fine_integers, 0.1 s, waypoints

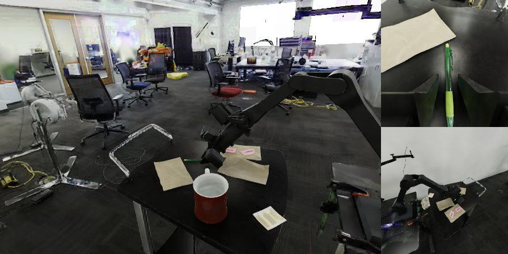R 549 -68 16, 64 18 -74, 27 -96 0, 31. Camera 285 538 453, 42 -81 -41, -90 -44 -4
54927,-6754,1603,-28172,-3870,-10808,3126

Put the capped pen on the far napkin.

54993,-6785,1403,-28202,-3837,-10753,3222
